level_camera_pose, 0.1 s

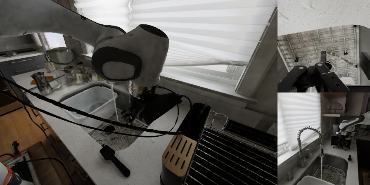R -19 350 346, -15 97 18, -77 0 -64, 47. Camera 479, -1 52 85, 100 2 0
R495588336485597518423500436047

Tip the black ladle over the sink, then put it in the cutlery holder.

R491591326493599510428502431046
